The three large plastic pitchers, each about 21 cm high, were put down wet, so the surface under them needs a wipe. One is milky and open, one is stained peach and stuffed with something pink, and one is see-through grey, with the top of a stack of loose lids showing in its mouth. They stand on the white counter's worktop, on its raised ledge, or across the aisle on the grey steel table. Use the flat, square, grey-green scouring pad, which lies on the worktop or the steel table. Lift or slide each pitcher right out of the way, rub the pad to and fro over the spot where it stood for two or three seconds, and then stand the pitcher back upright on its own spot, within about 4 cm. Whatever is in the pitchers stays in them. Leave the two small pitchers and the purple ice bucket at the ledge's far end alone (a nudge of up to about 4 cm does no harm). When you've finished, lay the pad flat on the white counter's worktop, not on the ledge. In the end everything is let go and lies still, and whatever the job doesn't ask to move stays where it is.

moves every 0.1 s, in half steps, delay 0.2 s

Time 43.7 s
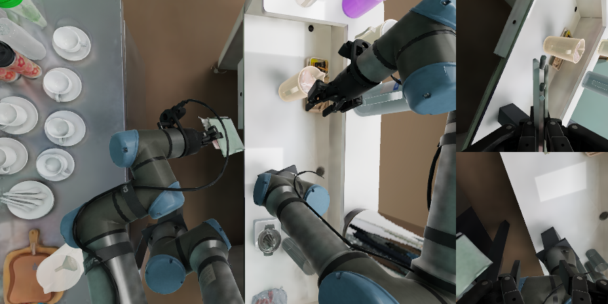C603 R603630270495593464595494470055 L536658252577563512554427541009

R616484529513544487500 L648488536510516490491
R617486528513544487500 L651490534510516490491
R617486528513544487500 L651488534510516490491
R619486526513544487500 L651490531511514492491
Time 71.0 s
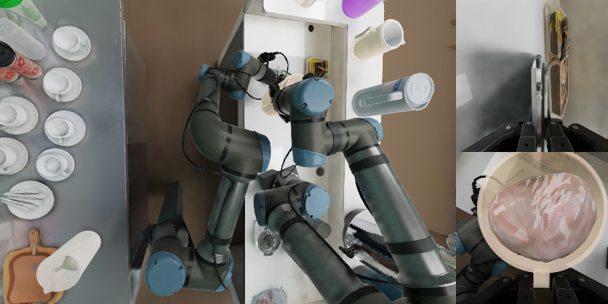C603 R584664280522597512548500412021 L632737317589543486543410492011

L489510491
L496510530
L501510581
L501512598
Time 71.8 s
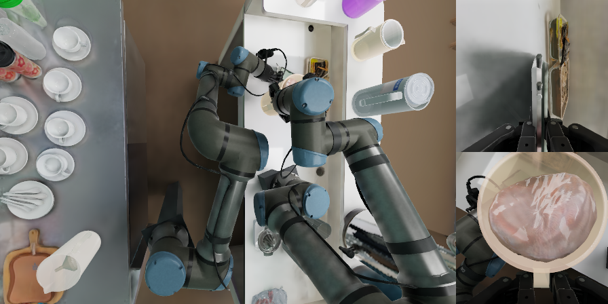C603 R584664280522597512548500412021 L630737324589544485543410492010

L472514421
L470512404
L472510412
L479510436
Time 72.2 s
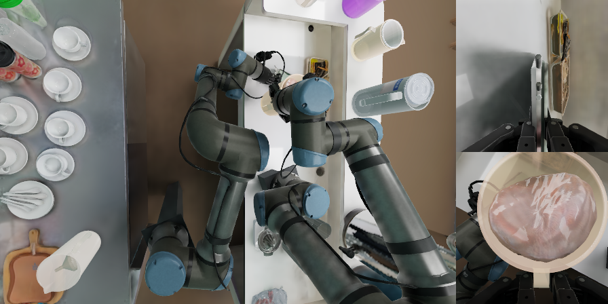C603 R584664280522597512548500412021 L627737318589543486543410492011

L489510491
L496510530
L499510579
L501512598
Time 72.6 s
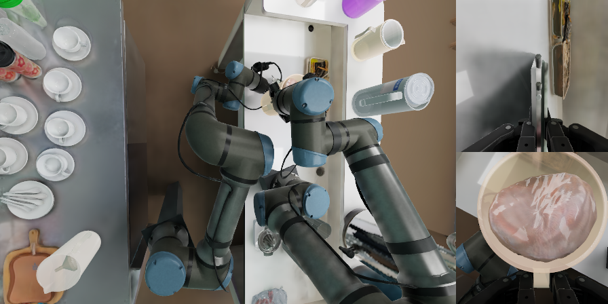C603 R584664280522597512548500412021 L625737310589544485543410493011

L499512588
L498512564
L490512507
L482512470
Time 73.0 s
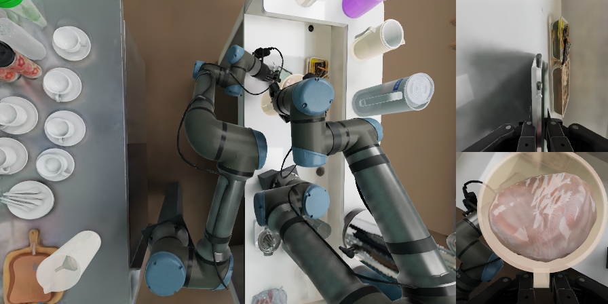C603 R584664280522597512548500412021 L626737325589544485543410492010

L471494447
L469476457
L466464477
L468464490
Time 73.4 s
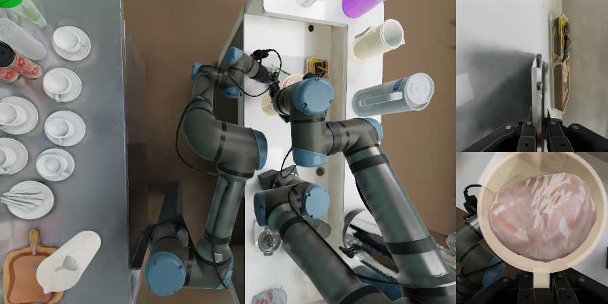C603 R584664280522597512548500412021 L623736321589544485543410493010

L479478498
L490492499
hold
hold
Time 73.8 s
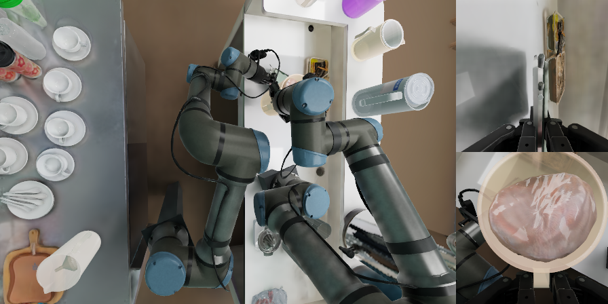C603 R584664280522597512548500412021 L618731318589544485543410493010

hold
R510508507 L489496503
R520516514 L482492504
R544534527 L460480508
R559544534 L449472511
R576554543 L432466514
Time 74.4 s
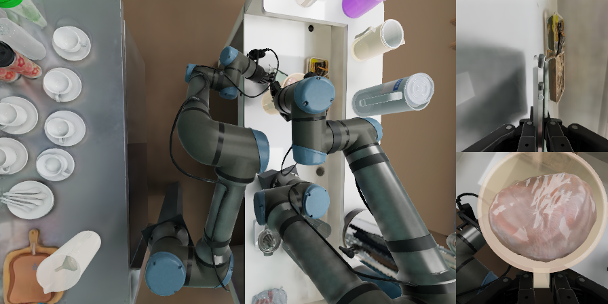C603 R587666282522597513548500412021 L616730319589544485543410493009

R580556544 L428466515
R582560546 L421466516
R582560546 L419466518
R582560546 L424468516
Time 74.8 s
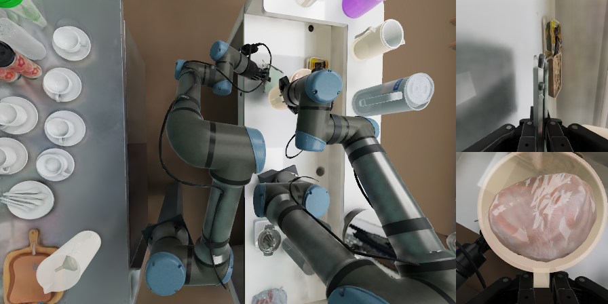C603 R600675290522597513548500412021 L604724321589544485543410493009

R582558546 L431470515
R579560543 L453480510
R576560543 L470486507
R565564534 L489494503
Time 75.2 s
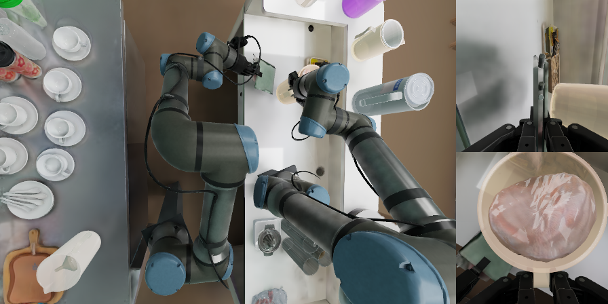C603 R616686300522597512548500412021 L590718324589544485543410493009

R554566529 L493496501
R532566516
R520562509
R507550501
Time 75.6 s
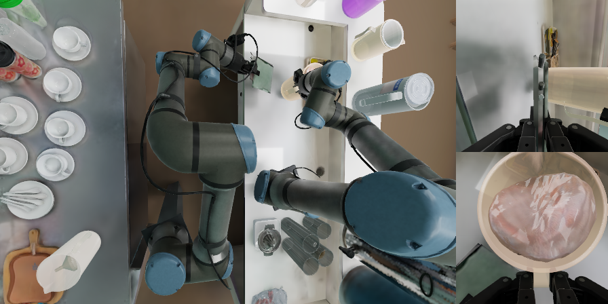C603 R626696305522597512548500412021 L589718324589544485543410493009

R503542500
R500528497
R500520497
R500508497500500500535
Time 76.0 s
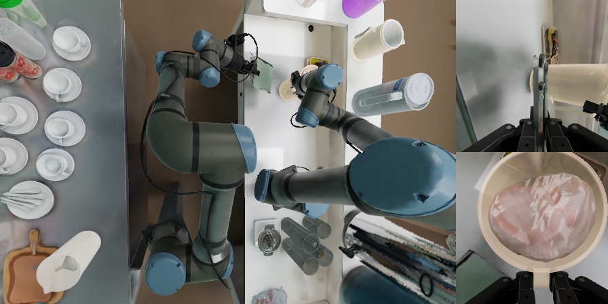C603 R627705306522597512548500412021 L589718324589544485543410493009

R500504500500500500535
R500502497500500500535
R500502497500500500525
R500502497500500500512
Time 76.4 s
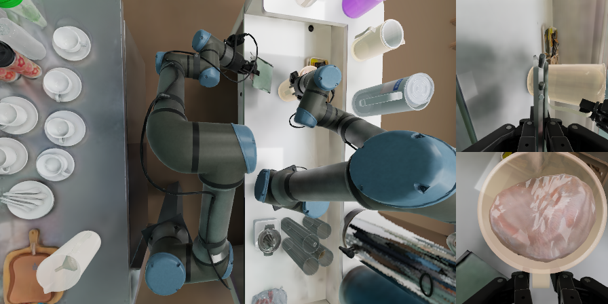C603 R627706306523597513548500412037 L589717324589544485543410493009

hold
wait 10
R497488500 L507506513500496500491
R493474499 L511510526500492500491
R486440494 L528520551500482500491
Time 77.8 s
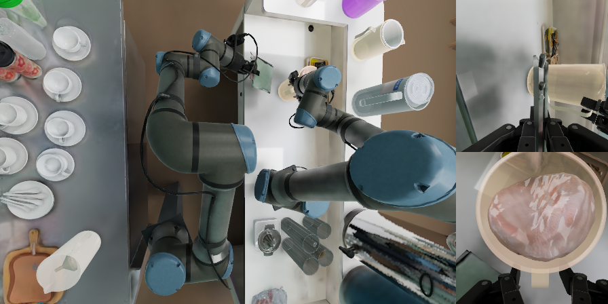C603 R627706305523597513548500412056 L589717325589544486544410493009

R482418493 L539528565499476499491
R480412491 L552536581499468499491
R482422493 L556538585499466499491
R487450496 L563540584500462497491
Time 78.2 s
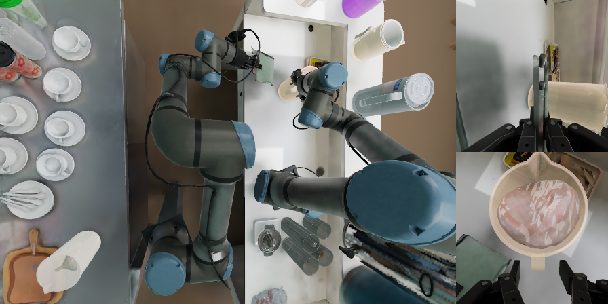C603 R625696304522597512548500412056 L593720335590544496544410498009

R493468499 L567542582499460496491
R497490500 L558542561500468494491
R500492500 L546540541499476496491
L527540516500490497491
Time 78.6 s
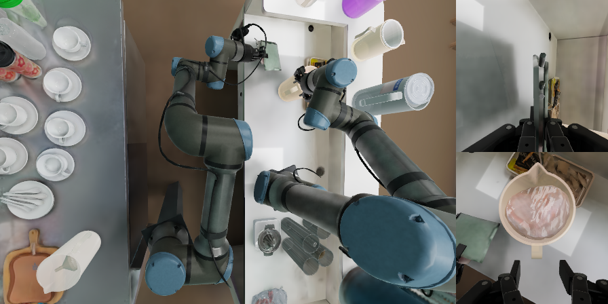C603 R623688303522597513548500412056 L605727352589542520541409509009

L518540507
L510540499
L511538497
L510530496
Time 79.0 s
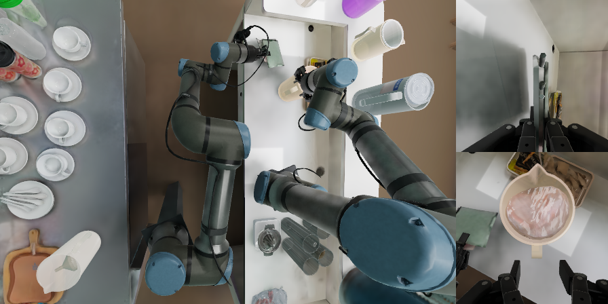C603 R623688303522597513548500412056 L608732355588541525539409510009

L509524497
L506516497497500500514
L504512496497500500514
L503510494497500500514
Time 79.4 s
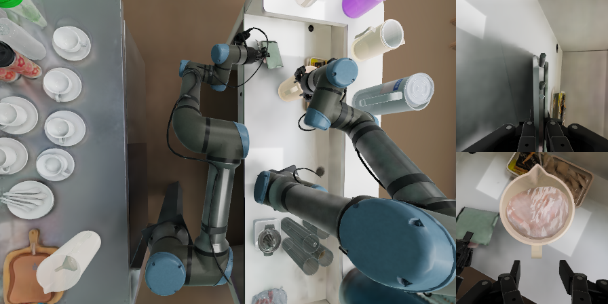C603 R623687303523597513548500412056 L610736355588541525539409510009

L503508494
L503506497
L503506497
L503506497
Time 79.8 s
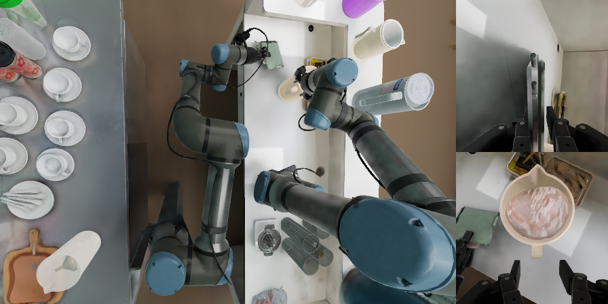C603 R623687303523597513548500412056 L610736355588541524539409511023

L501504499
hold
hold
hold
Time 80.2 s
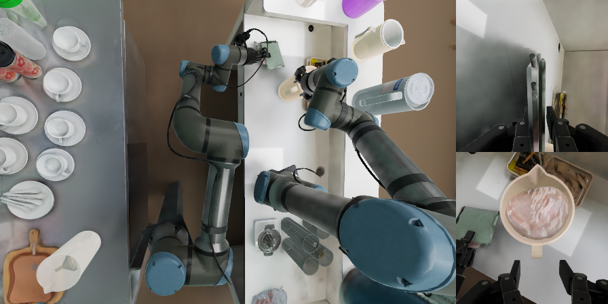C603 R623687303523597513548500412056 L610737354588541524539409511023

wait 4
L496500499
L492500497
L480500494
L475492497
L468490496
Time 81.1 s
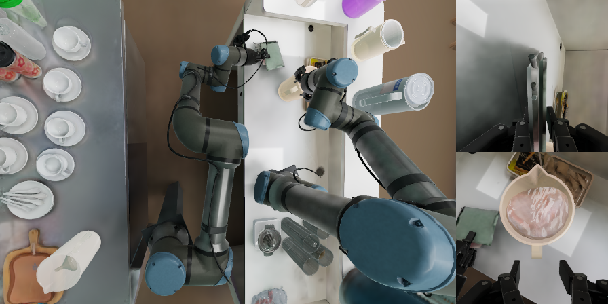C603 R623687303523597513548500412056 L609738354588541524539409512023

L468490496
L465492496
L465492496
L466492494
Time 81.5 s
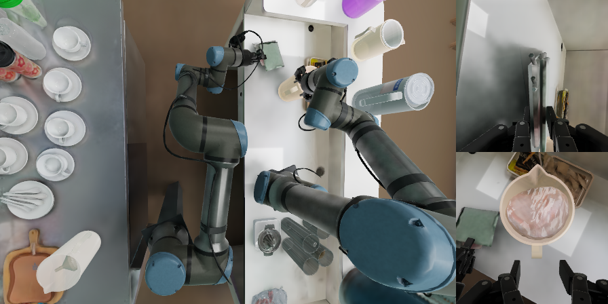C603 R623687303523597513548500412056 L604738352588541524539409512023

L466490494
L463484494
L460480494
L455466494503500500512
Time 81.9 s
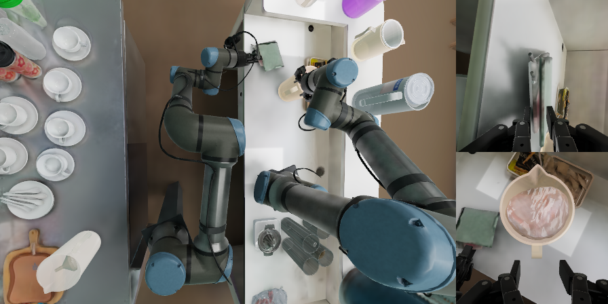C603 R623687303523597513548500412056 L598738350588541524539409512023

L452456491503500500512
L449444491503500500521
L451440490500500500511
L462450493500500500514
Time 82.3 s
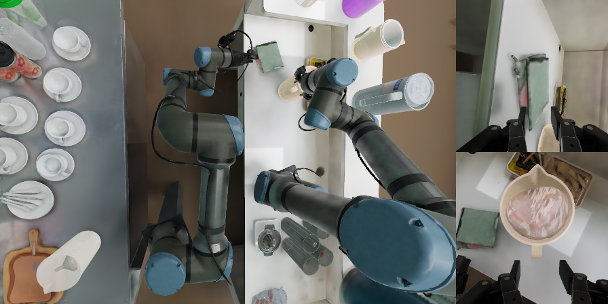C603 R623687303523597513548500412056 L590733348588541524539409511036

L472462494
L484480498
L492486500
L497492503
